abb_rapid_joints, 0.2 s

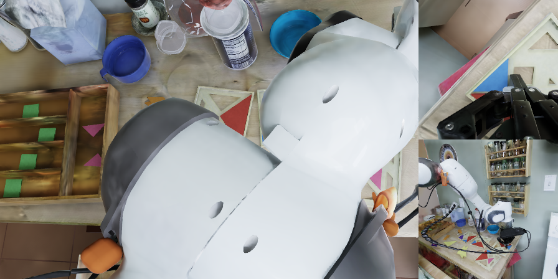R joints -46 30 9 -115 -7 146 -77, 484 -363 15, 0 0 -100, -70 72 0, 0. Camera 144 -205 856, 28 24 -93, 7 -97 -23
MoveAbsJ [-45.6,30.0,9.0,-115.2,-7.1,145.6,-76.8], vmax, fine, tool0;
g_MoveTo 0.0;

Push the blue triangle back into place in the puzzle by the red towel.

MoveAbsJ [-45.4,30.4,9.1,-114.4,-7.0,145.0,-76.7], vmax, fine, tool0;
